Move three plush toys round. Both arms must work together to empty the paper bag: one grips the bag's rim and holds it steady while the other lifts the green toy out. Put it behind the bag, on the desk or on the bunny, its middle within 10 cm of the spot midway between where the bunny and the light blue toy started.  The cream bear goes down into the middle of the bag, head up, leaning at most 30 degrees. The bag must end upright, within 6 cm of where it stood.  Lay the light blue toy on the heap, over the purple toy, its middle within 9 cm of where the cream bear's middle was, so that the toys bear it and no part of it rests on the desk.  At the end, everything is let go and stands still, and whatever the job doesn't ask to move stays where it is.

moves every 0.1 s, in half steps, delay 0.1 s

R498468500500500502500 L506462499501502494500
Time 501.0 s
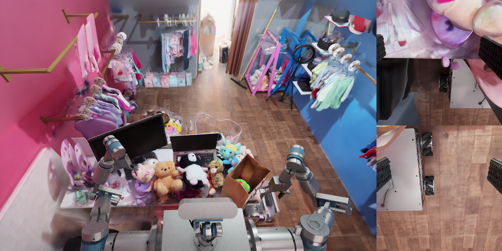C548 R613770349501600497600499501093e661734333 L407766381500600502600499504092e381735341

R500438500501500506500 L517424497503506486500
R497436506501500515500 L525422499506510477488e477452516
R493442505503500519500 L533430498508514471488e457456500
R493446505502500521500e531468488 L533434496506514469482
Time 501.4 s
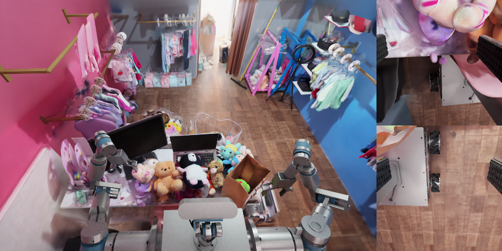C548 R612759349494600497600507502093e660730337 L411752380513599505599487499085e379729344

R493446505501500525500e538470481 L533436496506514469490
R493446507501502525500 L535436497508514467484e464474487
R493450505501502525500 L535436497508514467490e451474478
R493448505501500525495 L531436496508514469484
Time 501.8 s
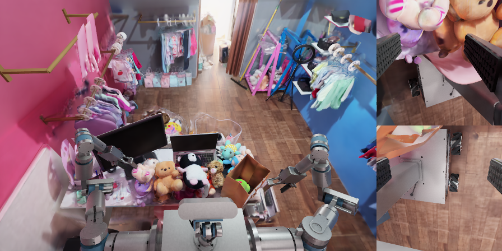C548 R610747350475597497597525502093e665725335 L417738380537593508593464489064e373724342

R493448505501500525495 L534436494506514467490
R491450504501500525495e523490478 L534436494506514467484e478492486
R491450504501500525500e523490478 L534436494508514467490e477492483
R498470502501502515500 L519464496504508480494
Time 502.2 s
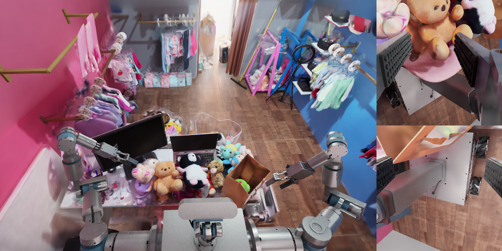C548 R607735351456590497590544504088e668723332 L424724379559580508579443478043e369721340

R502496498 L509492498
L504500499
L504500499
L505498497
L505498497
hold
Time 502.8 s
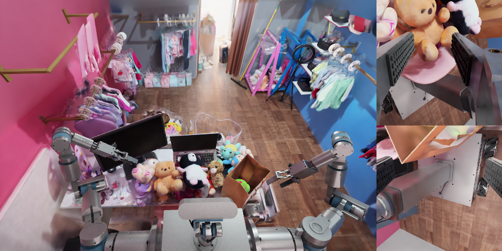C548 R607733352453588498588547504087e670723330 L425721379564577508576439476040e367721339

hold
Re501502496
R502504500497506504500e507506485
R504504501497510507500e516512468
R508506500496514509500e523514455
R514506501496520511500e528514440
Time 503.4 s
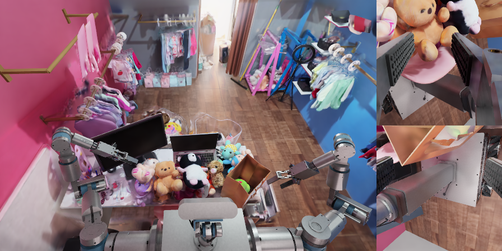C548 R607734352450586499586550498087e672724325 L425721379564576508576439476040e367721339

R520506502495526513500e532510427
R528504505496528511500e537502415
R535502509496532509500e538490407
R543500510497534506500e539478402
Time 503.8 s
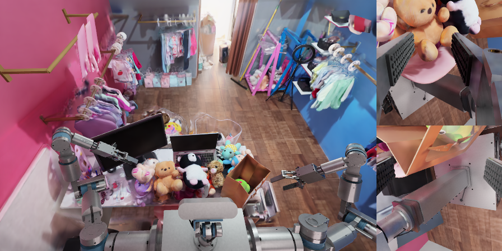C548 R612734353443581508579558480087e679725309 L425721379564576508576439476040e367721339

R550496514498534502500e537462401
R555490519498534498500e535444403
R559484523501532494500e530428408
R560478528504528491500e524414419
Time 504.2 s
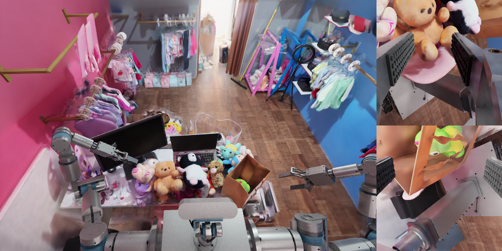C548 R623732357446581522571558461087e686716289 L425721379564576508576439476040e367721339

R555476533505524487500e517396430
R545472539503520482500e511384451
R534468547506514479500e504372468
R517470552506506479500e495378495
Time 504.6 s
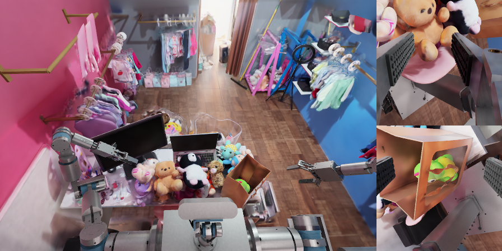C548 R634726365459585534569553450087e690695277 L425721379564576508576439476040e367721339

R497472558504500478500e489384516
R478480563504496480500e483390535
R462488562505492483500e477402546
R448494561505488485500e473414556
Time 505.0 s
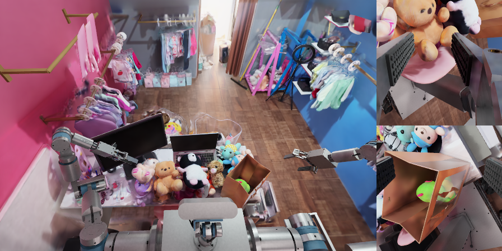C548 R632720379472588538576545453087e687671280 L425721379564576508576439476040e367721339

R436506557502486488500e471428566
R427512549500484490500e470442570
R427516541500484492500e471456568
R433518532501486496500e475468556
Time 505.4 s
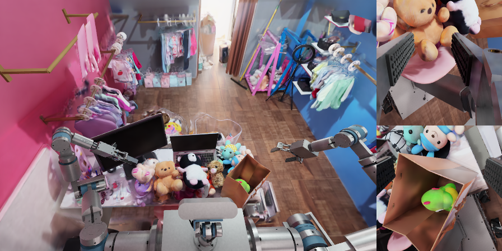C548 R618721390476590537584538462087e681656293 L425721379564576508576439476040e367721339

R443516524500488498500e479478545
R457514514498490498500e483486535
R474510507e490492520
R491504502e497498506
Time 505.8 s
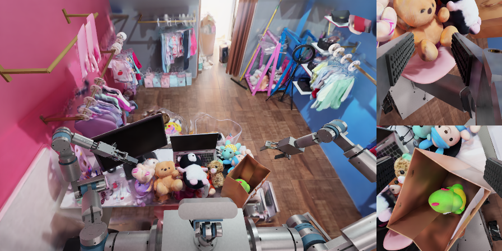C548 R607724395475590535588537469087e677652302 L425721379564576508576439476040e367721339

hold
hold
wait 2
R502502509e497498506
R506508532499500494500e485488526
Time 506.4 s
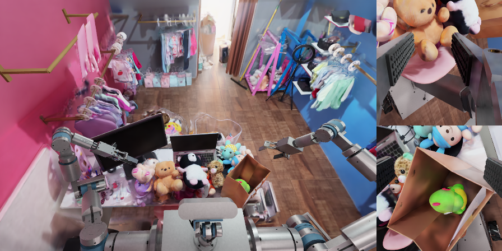C548 R607724395475590535588536470087e676651304 L425721379564576508576439476040e367721339

R511520561498502487500e467478555
R510532587499502482500e448474580
R500546606498500477500e430476601
R486562615499496475500e412490620
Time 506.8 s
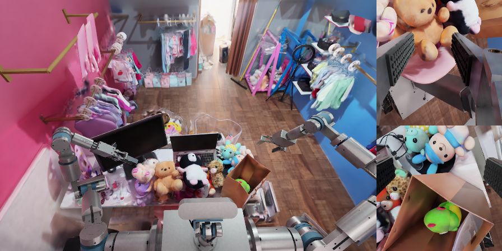C548 R609729411485593535591527468087e667647317 L425721379564576508576439476040e367721339

R465582618499492475500e398510629
R444602613496490477500e383532632
R422618599496486479500e376554625
R403628581497484481500e375572609
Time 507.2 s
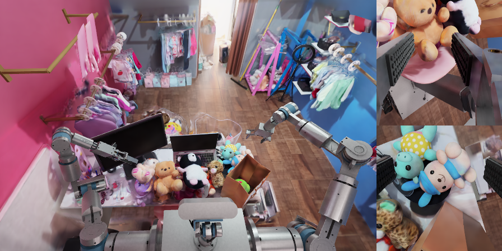C548 R601747436500594533596510473087e646650343 L425721379564576508576439476040e367721339

R395630559497484485500e380582587
R393626537496484491500e390584566
R407608517495488493500e410576546
R427584507497490495500e430560527
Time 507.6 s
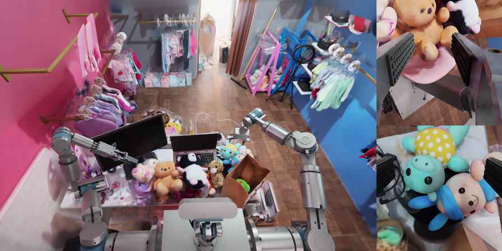C548 R580773448506595532599500484087e622666361 L425721379564576508576439476040e367721339

R455550500498494498500e461534513
R482518499e485514505
R494502499
hold
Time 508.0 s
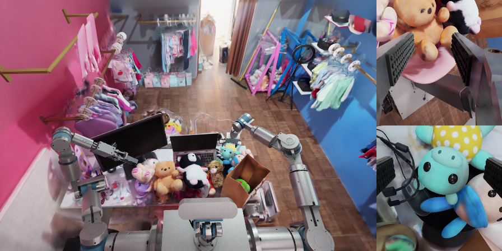C548 R571783448506595531599498488087e613674364 L425721379564576508576439476040e367721339

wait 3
R501512496500502502500
R502522490500504502500
R505524487500504502500
R504524489500504502500
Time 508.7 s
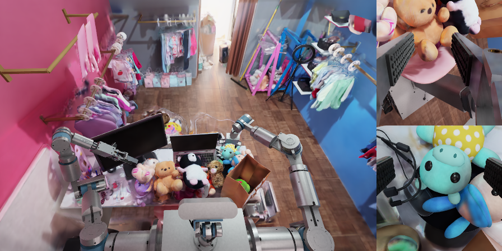C548 R571785448505595531599499486087e614674364 L425721379564576508576439476040e367721339

R502524488502506500500
R502524488
R503524494500502500500
R502526500
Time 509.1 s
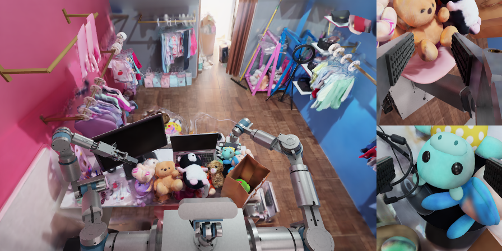C548 R571790445505595531599500483087e615675365 L425721379564576508576439476040e367721339

R502528500500502502500
R502530500
R502528500
R502522500500502500500
